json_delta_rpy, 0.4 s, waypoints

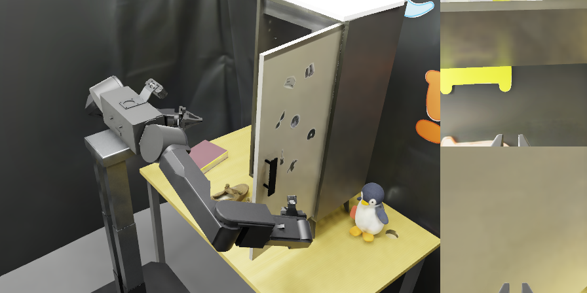R 292 -474 361, 49 85 -20, 86 -50 0, 7. L 366 140 390, 82 -57 -7, -5 6 -100, 8. Camera -552 -1254 1394, 49 66 -56, 80 -59 0

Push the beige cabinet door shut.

{"right": {"position": {"x": -0.1, "y": 0.0, "z": 0.1}, "rotation": {"roll": 0.1, "pitch": 0.0, "yaw": -0.1}, "grip": 0.06}, "left": {"position": {"x": -7.6, "y": -1.3, "z": -2.5}, "rotation": {"roll": -0.2, "pitch": 0.7, "yaw": -0.5}, "grip": 0.09}}
